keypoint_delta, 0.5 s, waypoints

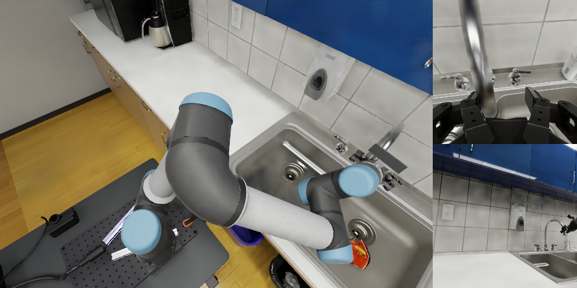R 531 624 350, 69 58 44, 54 0 -84, 56. Camera 1036, 0 81 59, 100 0 0

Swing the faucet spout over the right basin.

R625501417457498527489498542
